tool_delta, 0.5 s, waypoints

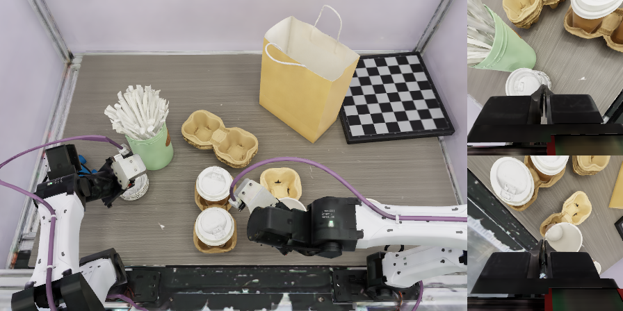R 81 791 264, -34 82 47, 62 -19 77, 4. L -256 844 401, 57 63 52, 50 24 -83, 2. Camera 951, -1 87 49, 100 1 0

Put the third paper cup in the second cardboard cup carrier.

R489504530501505501497 L500500500500500500499
